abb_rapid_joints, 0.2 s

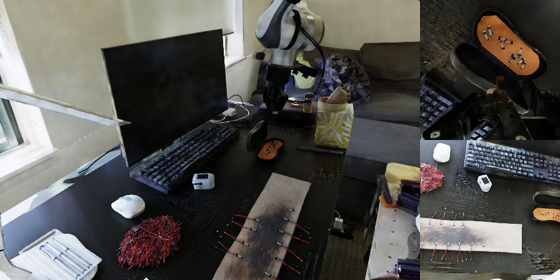R joints -33 18 3 -127 17 145 -89, 491 -255 135, 9 14 -99, -72 69 3, 26. Camera 158 611 497, 50 -75 -44, -84 -54 -5
MoveAbsJ [-32.7,18.0,2.8,-127.0,16.9,145.1,-88.6], vmax, fine, tool0;
g_MoveTo 26.1;

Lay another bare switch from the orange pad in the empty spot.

MoveAbsJ [-33.2,19.6,3.3,-127.0,18.9,146.9,-90.6], vmax, fine, tool0;
g_MoveTo 14.3;
